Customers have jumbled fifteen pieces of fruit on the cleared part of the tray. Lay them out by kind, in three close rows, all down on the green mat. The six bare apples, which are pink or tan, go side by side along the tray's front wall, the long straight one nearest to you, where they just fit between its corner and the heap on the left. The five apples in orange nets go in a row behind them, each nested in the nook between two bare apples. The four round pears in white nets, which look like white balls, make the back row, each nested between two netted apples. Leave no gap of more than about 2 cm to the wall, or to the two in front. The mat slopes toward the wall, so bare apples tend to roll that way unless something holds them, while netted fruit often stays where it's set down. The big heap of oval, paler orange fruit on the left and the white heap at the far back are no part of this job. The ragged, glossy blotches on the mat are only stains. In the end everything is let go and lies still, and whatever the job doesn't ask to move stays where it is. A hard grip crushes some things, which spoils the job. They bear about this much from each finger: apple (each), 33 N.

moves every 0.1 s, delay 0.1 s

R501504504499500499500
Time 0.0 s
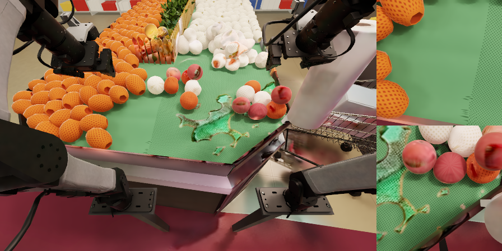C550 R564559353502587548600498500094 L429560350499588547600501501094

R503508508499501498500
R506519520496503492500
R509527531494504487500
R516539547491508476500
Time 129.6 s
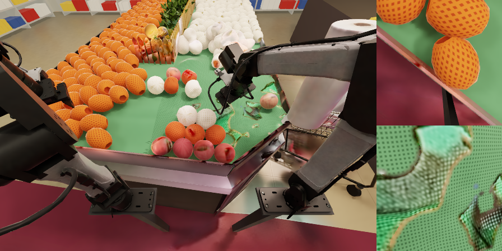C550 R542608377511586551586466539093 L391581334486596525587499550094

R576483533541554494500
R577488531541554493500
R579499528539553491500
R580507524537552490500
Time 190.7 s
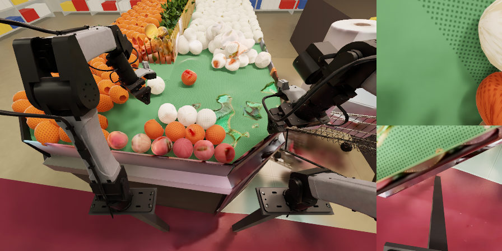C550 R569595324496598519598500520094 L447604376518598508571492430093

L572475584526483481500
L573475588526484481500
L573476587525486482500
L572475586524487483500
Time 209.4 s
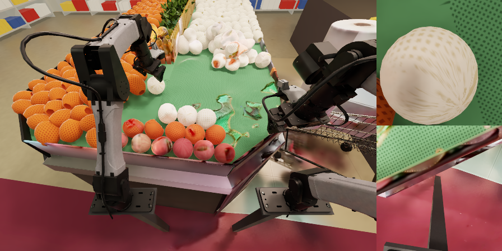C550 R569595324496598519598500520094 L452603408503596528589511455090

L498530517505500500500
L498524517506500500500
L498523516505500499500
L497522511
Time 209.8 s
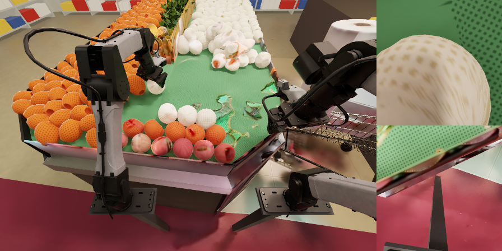C550 R569595324496598519598500520094 L452612411502595530589512456090

L498519509
L499518505
L499517503
L499517501
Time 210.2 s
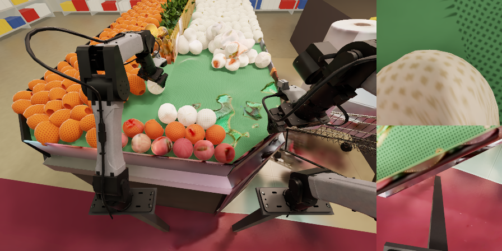C550 R569595324496598519598500520094 L452613413503594533589513456090

L499517501
L499517501
L499517500
L499515499497500500495
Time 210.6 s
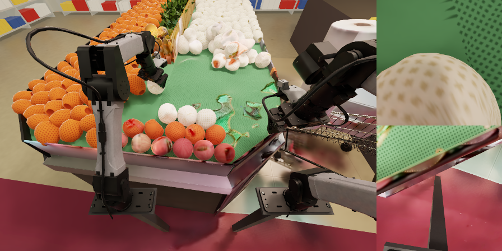C550 R569595324496598519598500520094 L452614414503594533589513456090

L499511499498500500495
L499510499498500500492
L500510498498501499492
L500509497498501499492
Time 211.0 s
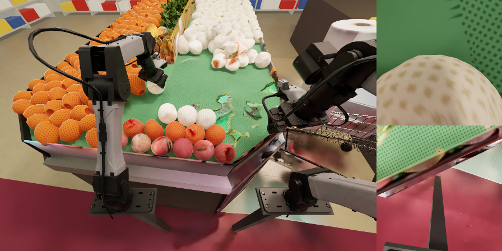C550 R569595324496598519598500520094 L451615414501594534589514457084

L500509497498501499495
L500509498498501499495
L500496497499501499506
L500483496501501499500
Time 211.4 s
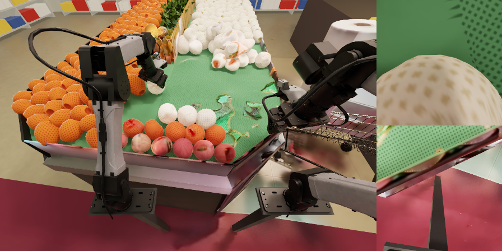C550 R569595324496598519598500520094 L451615414501594534589514457084

L500463491502501499500
L499443487503501498500
L498425471501501496500
L497408459501502493500
L494408440501503488500
L492412423500504485500
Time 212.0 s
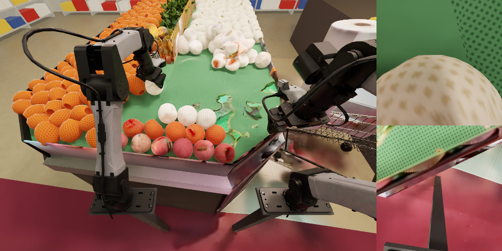C550 R569595324496598519598500520094 L451609406504597525589508456084

L492437412498505484500
L495464409494506484500
L500492424493506485500
L504504441495506487500
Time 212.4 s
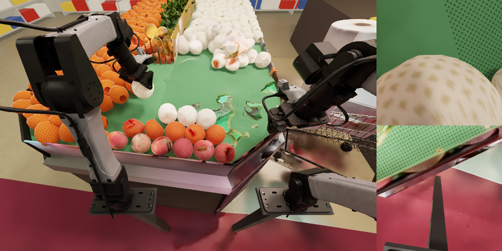C550 R569595324496598519598500520094 L446597381516597517589493456084

L506502464499505490500
L508495483505504492500
L508482500510503494500
L507475504511503495500
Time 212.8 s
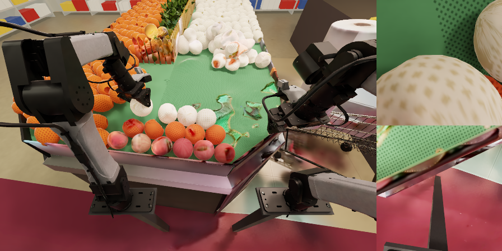C550 R569595324496598519598500520094 L445607367522597503588481456084

L506471505511502495500
L506471503510502495500
L506471502510502496500
L505471501509502496500
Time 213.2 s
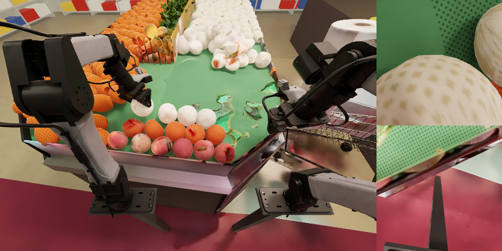C550 R569595324496598519598500520094 L446607368523597505587481455084

L505473501508501497500
L503480501506501497500
L502488502504501498500
L500494502
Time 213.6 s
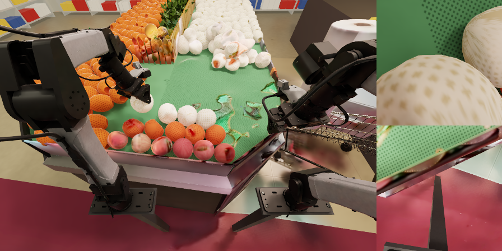C550 R569595324496598519598500520094 L447601368526596512586482452084

L500496502
L500497502
L500498501
hold
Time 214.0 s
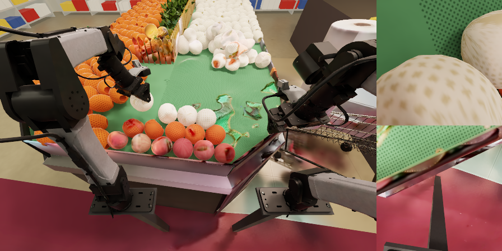C550 R569595324496598519598500520094 L447600369527595513586482452084

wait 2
L499508499
L498517499
L498530498
L497542498
L498543500
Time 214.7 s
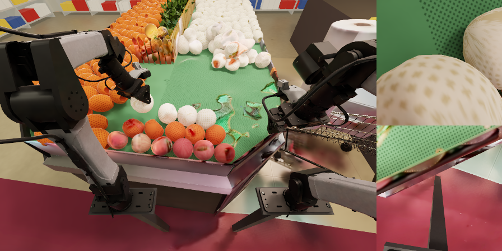C550 R569595324496598519598500520094 L447604368527595512586482452084

L498539503
L499533505
L499531505
L499528503
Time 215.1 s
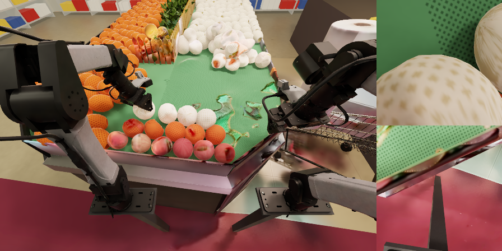C550 R569595324496598519598500520094 L446612367527595513586482451084

L499527501
L499527500497499501500
L499527498496499501500
L499526498496499501500
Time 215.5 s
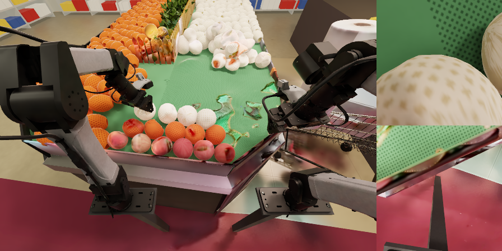C550 R569595324496598519598500520094 L446614368527595516586484451084

L499525497495499500500
L499524496495499500514
L499524496495499500511
L499524496495499501508
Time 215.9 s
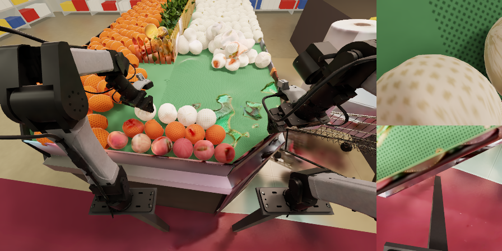C550 R569595324496598519598500520094 L446615369527595517586484451090

L498524493494499501500
L498523492493499501500
L498517494494499501500
L498509497497499501500
